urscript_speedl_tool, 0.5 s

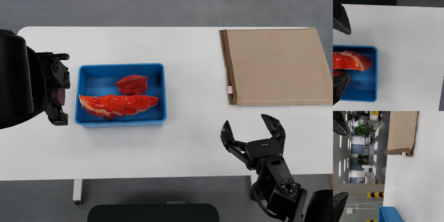R 234 694 283, -14 37 92, -98 5 -17, 95. L -230 647 285, -4 98 17, -4 -17 98, 72. Camera 884, 3 92 38, 100 -3 0

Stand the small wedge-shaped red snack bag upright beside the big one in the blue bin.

speedl(in_tool([0.000, 0.000, 0.000, 0.00, 0.00, 0.00]), a=5) # right
rq_move(0) # right
speedl(in_tool([0.097, -0.028, -0.026, 0.00, 0.00, 0.00]), a=5) # left
rq_move(62) # left
